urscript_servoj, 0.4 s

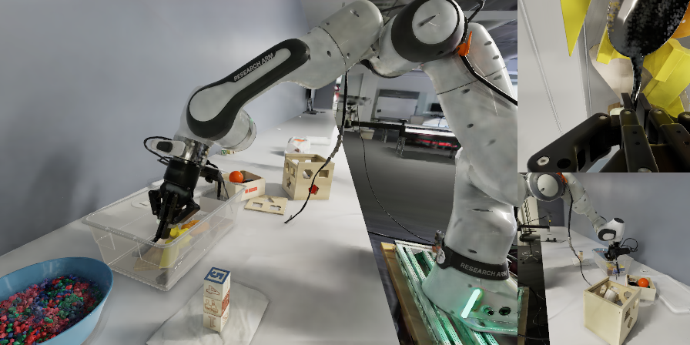R joints -5 31 16 -102 22 141 -92, 684 179 39, 12 40 -91, -99 10 -9, 10. Camera 365 617 354, 23 -93 -30, -96 -26 8
servoj([-0.0817, 0.5328, 0.2817, -1.7784, 0.3826, 2.4687, -1.6100])
rq_move(227)

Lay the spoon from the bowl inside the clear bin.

servoj([-0.0820, 0.5242, 0.2816, -1.7858, 0.3821, 2.4685, -1.6076])
rq_move(255)
